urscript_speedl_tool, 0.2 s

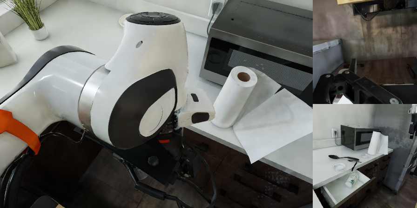R 25 489 169, 9 97 -21, -79 20 58, 88. Camera 799, 0 81 58, 100 0 0

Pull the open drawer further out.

speedl(in_tool([-0.019, 0.090, 0.024, -0.01, -0.06, -0.38]), a=5)
rq_move(0)
